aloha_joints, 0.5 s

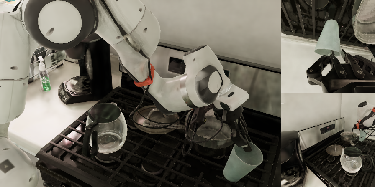R joints -10 21 -29 -118 -39 157 77, 511 -449 162, 7 -56 -83, 98 19 -4, 30. Camera -208 -478 778, 72 41 -55, 49 -87 0
[-0.179, 0.373, -0.505, -2.067, -0.684, 2.737, 1.343, 0.35]

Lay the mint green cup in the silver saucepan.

[-0.155, 0.412, -0.538, -2.046, -0.701, 2.777, 1.384, 0.00]
